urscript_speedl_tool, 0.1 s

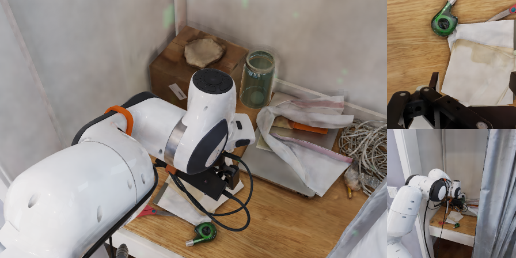R 30 866 494, 0 100 2, -83 -1 56, 88. Camera 1023, 0 80 59, 100 0 0

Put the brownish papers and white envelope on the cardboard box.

speedl(in_tool([-0.024, -0.002, 0.015, -0.03, -0.01, 0.01]), a=5)
rq_move(0)
